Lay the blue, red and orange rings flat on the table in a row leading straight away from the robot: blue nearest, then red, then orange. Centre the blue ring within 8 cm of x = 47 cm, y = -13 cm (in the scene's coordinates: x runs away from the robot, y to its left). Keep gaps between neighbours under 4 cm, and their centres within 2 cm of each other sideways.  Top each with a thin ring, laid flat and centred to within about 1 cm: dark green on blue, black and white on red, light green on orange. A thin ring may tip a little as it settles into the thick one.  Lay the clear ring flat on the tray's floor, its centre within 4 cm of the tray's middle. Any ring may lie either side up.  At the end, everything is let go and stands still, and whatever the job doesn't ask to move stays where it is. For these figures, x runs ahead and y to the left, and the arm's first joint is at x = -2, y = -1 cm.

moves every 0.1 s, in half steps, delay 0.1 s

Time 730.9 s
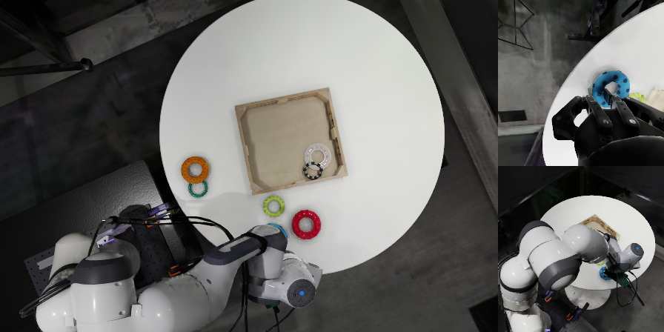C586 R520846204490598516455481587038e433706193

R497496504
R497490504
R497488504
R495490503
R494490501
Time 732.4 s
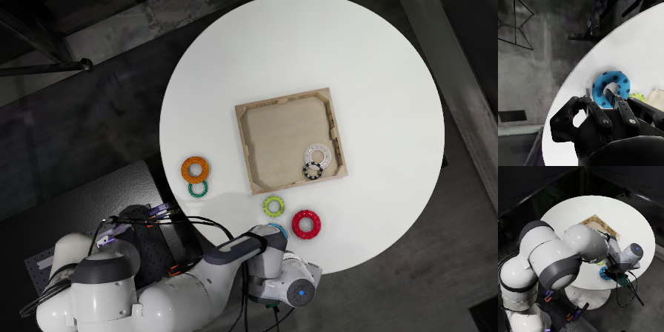C586 R519845205490598517455481587043e432706193

hold
R503482496
R505464493
R498444501497500499500
R491430509497498499500
R471442528492496497500
R452462542489494496500
R435482553486494498500
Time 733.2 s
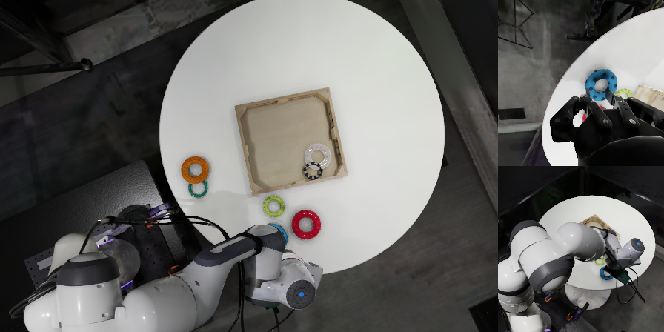C586 R518836207490598517454480586043e426703193

R428492556485492496500
R432496556486494494500
R436496555485494492500
R439496553487494491500
R442496554486494489500
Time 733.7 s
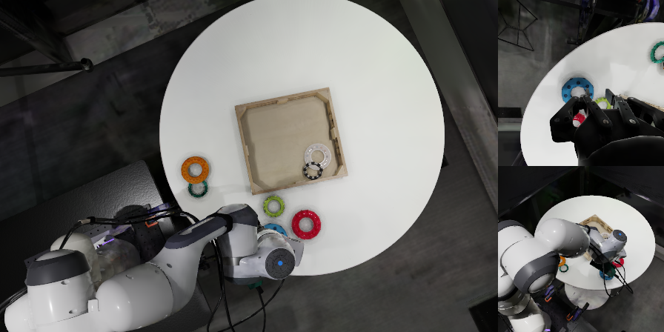C586 R504834220488599511449485584043e416699195

R442496554486494489500
R443496555486494489500
R444498557487492488500
R445498556487492487500
R445498556487492488500
